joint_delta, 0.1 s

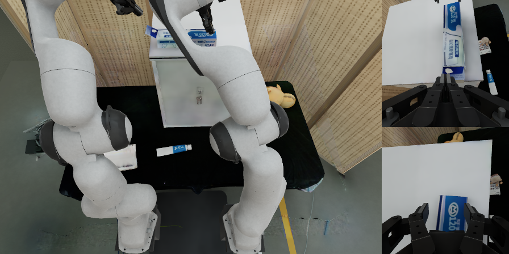R joints 54 15 -33 -51 -16 74 57, 557 -65 668, 30 -31 -90, -95 -12 -27, 54. L joints 5 2 5 -62 -36 78 46, 546 187 722, 24 -54 -81, -96 -2 -27, 1. Camera -194 2 1182, 52 0 -86, 1 -100 1

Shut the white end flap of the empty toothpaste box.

R510460493434452520477460 L479495484495543517468499
